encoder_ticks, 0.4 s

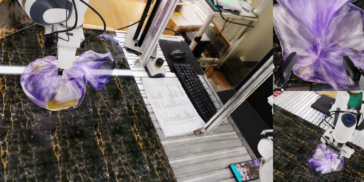R joints 8 12 10 -135 -4 146 70, 481 156 113, -1 0 -100, -9 -100 0, 82. Camera 327 -497 763, 44 57 -69, 90 -29 34
2138,2183,2161,509,2002,3707,2848,82

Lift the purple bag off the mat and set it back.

2143,2191,2156,510,1993,3716,2861,27
